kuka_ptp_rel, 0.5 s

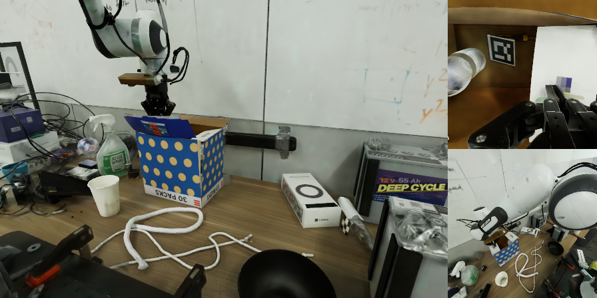R joints 24 42 1 -87 -2 129 25, 638 308 239, -3 1 -100, -2 100 1, 0. Camera -5 -249 451, 84 41 -35, 43 -90 -2

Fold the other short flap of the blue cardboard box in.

PTP_REL {A1 -0.23, A2 -0.12, A3 0.25, A4 -0.22, A5 -0.27, A6 0.21, A7 0.26}
GRIP(0.1)
